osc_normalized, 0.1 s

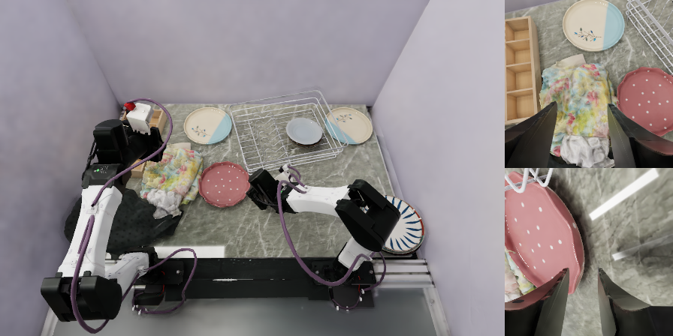R 265 -17 49, 60 22 -77, -48 -67 -56, 32. L 326 281 280, 87 -23 -43, -26 -97 0, 54. Camera -174 3 955, 52 -2 -85, -1 -100 2

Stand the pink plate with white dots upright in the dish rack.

[0.000, 0.002, -0.001, 0.004, -0.002, 0.002, 0.25, 0.000, 0.000, 0.000, 0.000, 0.000, 0.000, -0.25]
